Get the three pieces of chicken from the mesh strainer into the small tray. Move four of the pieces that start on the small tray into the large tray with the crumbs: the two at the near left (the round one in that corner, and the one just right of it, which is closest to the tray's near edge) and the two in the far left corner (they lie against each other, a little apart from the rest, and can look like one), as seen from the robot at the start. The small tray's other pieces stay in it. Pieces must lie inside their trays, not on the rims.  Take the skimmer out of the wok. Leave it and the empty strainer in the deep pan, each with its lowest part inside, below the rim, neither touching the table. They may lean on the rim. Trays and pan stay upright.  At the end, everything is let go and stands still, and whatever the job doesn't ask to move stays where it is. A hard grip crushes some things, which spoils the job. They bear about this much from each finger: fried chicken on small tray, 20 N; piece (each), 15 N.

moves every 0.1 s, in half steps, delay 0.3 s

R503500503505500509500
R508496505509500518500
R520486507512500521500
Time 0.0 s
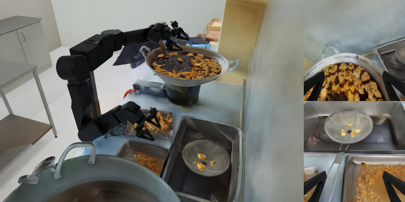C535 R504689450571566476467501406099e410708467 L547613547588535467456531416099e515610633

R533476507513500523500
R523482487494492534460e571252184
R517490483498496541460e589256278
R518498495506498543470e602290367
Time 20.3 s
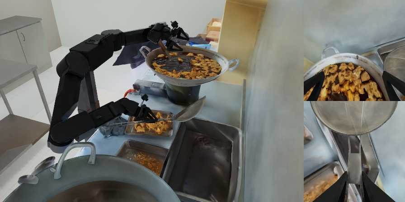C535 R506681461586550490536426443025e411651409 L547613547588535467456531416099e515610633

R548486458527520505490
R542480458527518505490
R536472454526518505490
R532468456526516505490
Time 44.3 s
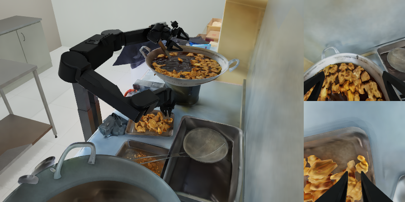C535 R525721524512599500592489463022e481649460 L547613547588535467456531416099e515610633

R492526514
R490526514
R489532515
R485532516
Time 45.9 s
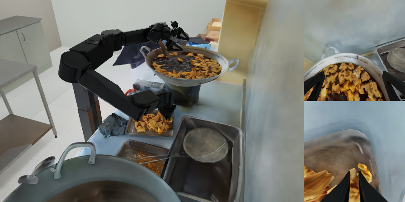C535 R525728525512599499590488459014e482650463 L547613547588535467456531416099e515610633

R489514504
R488512502
R488512502
R490512502
R488512502
R490512502
R490512502
R490512502
R490512502
R490512502
R490512502
R490512502
R490512502
R494498500
R497484497
R495472498503490497510
R492460497507478489510
R500468494505484490507
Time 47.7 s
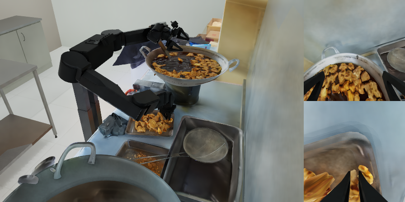C535 R525728525511599498590489458014e482650463 L547613547588535467456531416099e515610633

R507482489500494494500
R518486495500496494500
R518490497500496494500
R519488495
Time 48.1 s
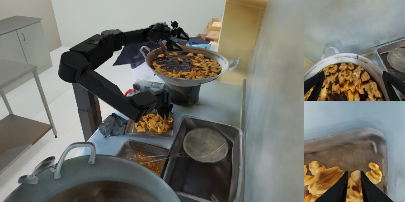C535 R521728526512599502594489466022e481650461 L547613547588535467456531416099e515610633

R519484495
R520482497
R519482499
R519480499
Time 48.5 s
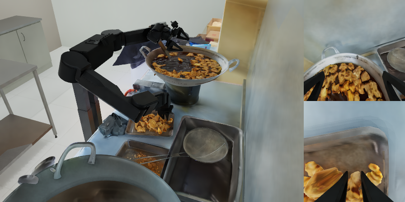C535 R521729525513599502594489468022e481650461 L547613547588535467456531416099e515610633

R517480500
R517480500
R517480500
R513484501
R511484500
R511486500
R510488498
R510488498
R506492500
R503496501
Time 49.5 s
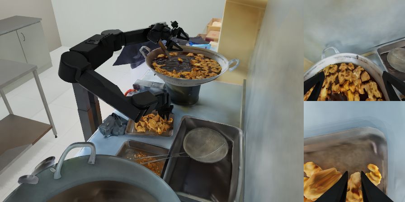C535 R522728525514599502594488468022e481650461 L547613547588535467456531416099e515610633

hold
hold
R502480499
R500460500503498501500
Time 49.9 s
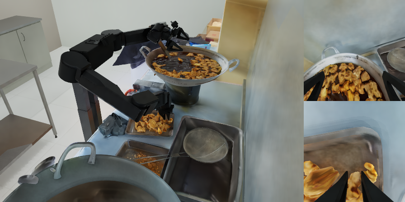C535 R523728525514599502594487468022e482648460 L547613547588535467456531416099e515610633

R497444493510494503540
R491444482512492504540
R488464457513494506534
R487482456513494506515
R488490464510494505506
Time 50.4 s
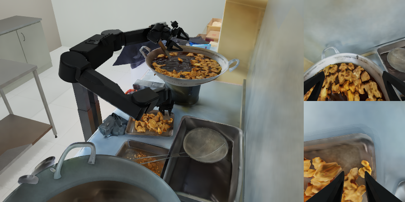C535 R523718526513599507595489472055e481645457 L547613547588535467456531416099e515610633

R489494476506496504500
R492494479505498502500
R492498479506500504500
R490500474504500505500
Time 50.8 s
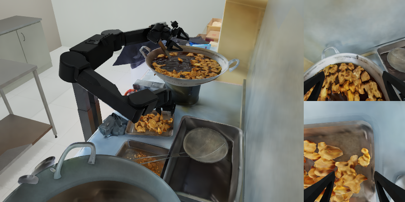C535 R521715520510598515597494477068e479642450 L547613547588535467456531416099e515610633

R492500473
R494500472503500503500
R492500479
R496500484
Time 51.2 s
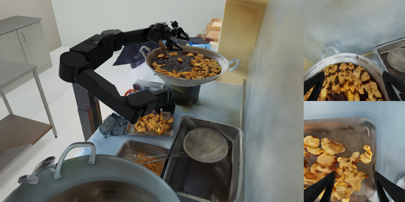C535 R520715518508598517597496478068e477641448 L547613547588535467456531416099e515610633

R498500490
R496500491
R496500491
R496500491
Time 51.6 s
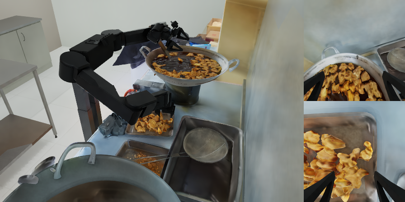C535 R520715517507598518598497479068e477641446 L547613547588535467456531416099e515610633

R499500492
R500500496
hold
hold
R495506504499504503483
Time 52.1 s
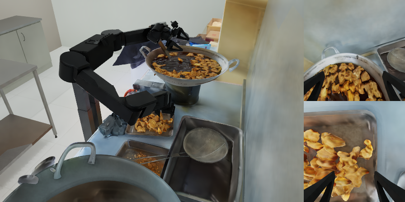C535 R519715516507598519598497478068e476641446 L547613547588535467456531416099e515610633

R491512510498510505483
R487520516498508505490
R482526520500504504500
R479530523500502506500
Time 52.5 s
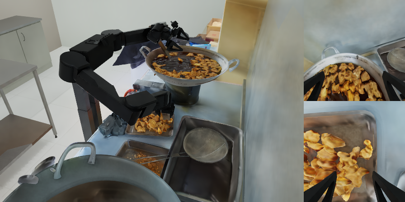C535 R520715515507598518597497474050e476641446 L547613547588535467456531416099e515610633

R476530526501500508500
R476536526501498508500
R474542523503498507500
R474544521503498507500
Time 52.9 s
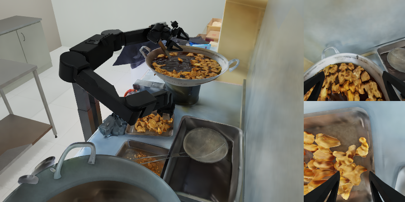C535 R521715516508598516595497470050e476641446 L547613547588535467456531416099e515610633

R472542517501500508500
R478538515500500506500
R476534516500498506500
R476534516500498506500
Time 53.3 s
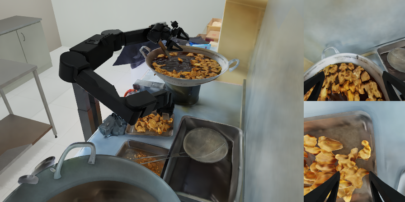C535 R520716516508598517595498470050e477642447 L547613547588535467456531416099e515610633

R475534518501498508500
R476534516501498508500
R482526513
R491512505
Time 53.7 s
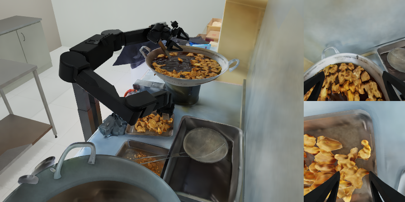C535 R519718517507598517596499471050e477643447 L547613547588535467456531416099e515610633

hold
hold
hold
R498506501501502504500
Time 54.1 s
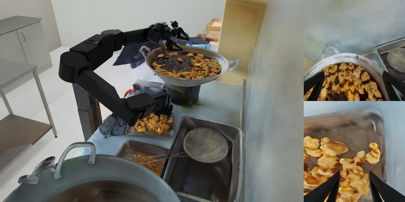C535 R517720518505598517596500471050e477645448 L547613547588535467456531416099e515610633

R498508501503506507500
R498512501504508509500
R500514500503506507500
R500516500503504507500
R500514500502504506500
R500516500
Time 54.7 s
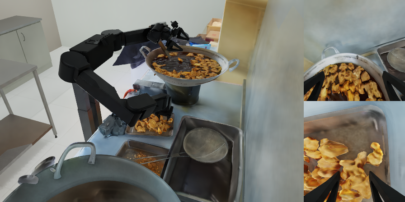C535 R517723518500598518594506467050e477647449 L547613547588535467456531416099e515610633

R500514500
R500508500
hold
hold
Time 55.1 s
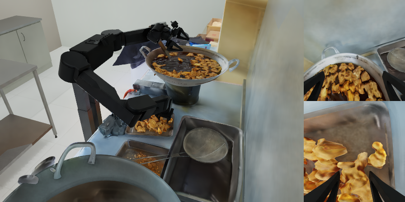C535 R517726518498598519594508466050e477648450 L547613547588535467456531416099e515610633

hold
R499502503
R499504503
R499502503501500502486
R501502502500500500486
R502500499500500500491
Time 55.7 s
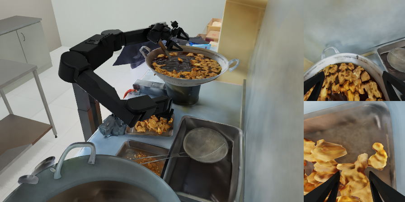C535 R517726518498598519594509466050e477648450 L547613547588535467456531416099e515610633

hold
hold
hold
hold
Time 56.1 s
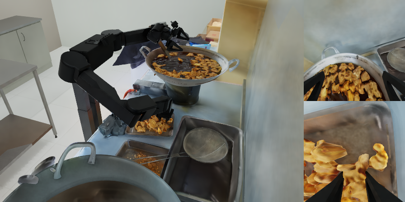C535 R517726518498598519594509466036e477649450 L547613547588535467456531416099e515610633

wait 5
R500500500500500500506
R500500500500500500506
hold
hold
hold
hold
R500500500500500500492
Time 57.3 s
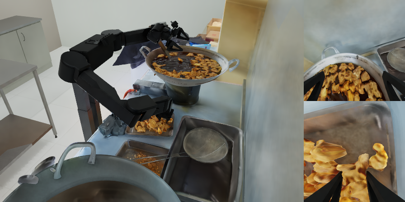C535 R517726518498598519594509466041e477649450 L547613547588535467456531416099e515610633

R500500500500500500492
R500500500500500500495
hold
hold
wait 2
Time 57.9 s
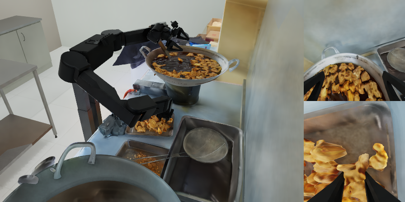C535 R517726518498598519594509466033e477649450 L547613547588535467456531416099e515610633

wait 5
R500500500500500500505
R500500500500500500505
hold
hold
hold
hold
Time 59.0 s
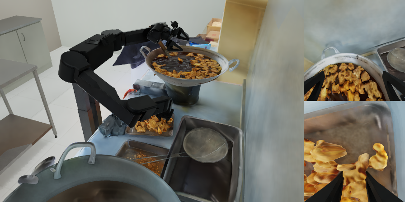C535 R517726518498598519594509466037e477649450 L547613547588535467456531416099e515610633

R500500500500500500493
R500500500500500500493
R500500500500500500495
hold
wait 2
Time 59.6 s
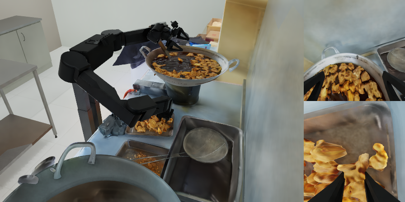C535 R517726518498598519594509466032e477649450 L547613547588535467456531416099e515610633

hold
hold
hold
hold
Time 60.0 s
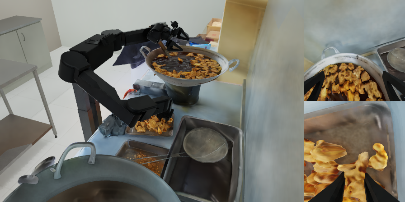C535 R517726518498598519594509466031e477649450 L547613547588535467456531416099e515610633

hold
hold
R500500500500500500505
R500500500500500500505
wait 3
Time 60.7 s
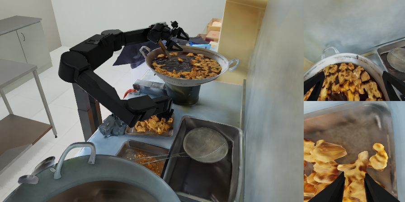C535 R517726518498598519594509466035e477649450 L547613547588535467456531416099e515610633

hold
R503500503500494500500
R505500509500488500500
R507498506499492498500
R507496502
R508496493497500499495
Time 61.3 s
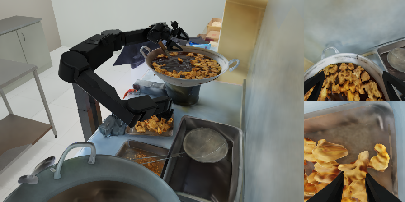C535 R517727519496598520595510470035e477649451 L547613547588535467456531416099e515610633

R506496493497500499495
R506496493
R505494496
R505494496
